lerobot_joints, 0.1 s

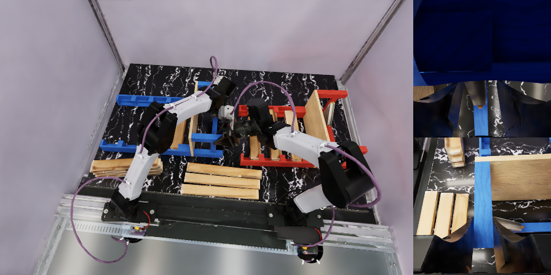R joints 32 83 46 3 -52 -27, 246 -16 144, 4 93 -36, 100 -5 -1, 23. L joints -40 136 112 -35 -22 -29, 456 -15 43, 62 -2 -78, -7 -100 -3, 46. Camera -193 -1 899, 51 3 -86, 3 -100 -1
{"right_j1.pos": 31.7, "right_j2.pos": 83.4, "right_j3.pos": 45.9, "right_j4.pos": 3.1, "right_j5.pos": -51.7, "right_j6.pos": -26.9, "right_grip.pos": 27, "left_j1.pos": -40.3, "left_j2.pos": 135.5, "left_j3.pos": 111.9, "left_j4.pos": -34.5, "left_j5.pos": -22.5, "left_j6.pos": -29.0, "left_grip.pos": 53}

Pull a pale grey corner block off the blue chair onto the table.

{"right_j1.pos": 31.7, "right_j2.pos": 83.4, "right_j3.pos": 45.9, "right_j4.pos": 3.1, "right_j5.pos": -51.7, "right_j6.pos": -26.9, "right_grip.pos": 0, "left_j1.pos": -40.1, "left_j2.pos": 135.3, "left_j3.pos": 112.1, "left_j4.pos": -32.5, "left_j5.pos": -23.7, "left_j6.pos": -29.0, "left_grip.pos": 53}
